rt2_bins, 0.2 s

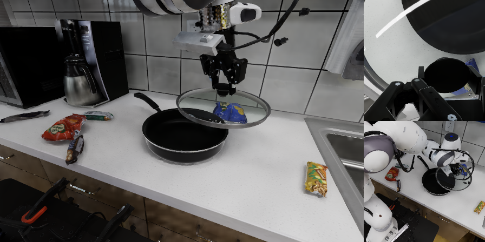R 529 -263 189, 26 -15 -95, 52 86 0, 59. Camera 15 -318 347, 83 30 -47, 34 -94 2

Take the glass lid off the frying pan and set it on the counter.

0 145 94 128 128 128 128 202
